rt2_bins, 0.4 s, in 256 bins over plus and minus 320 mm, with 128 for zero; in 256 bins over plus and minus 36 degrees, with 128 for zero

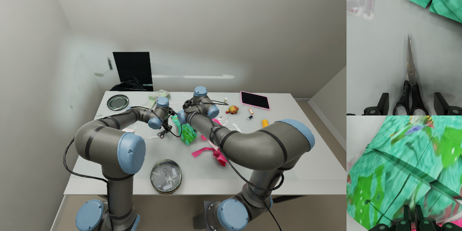R 560 -204 101, 0 0 -100, 77 -63 0, 9. L 544 20 35, 0 0 -100, -57 -82 0, 60. Camera -55 -34 976, 62 -2 -79, 0 -100 2

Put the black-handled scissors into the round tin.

0 128 128 128 128 128 128 255 130 127 123 128 128 128 81
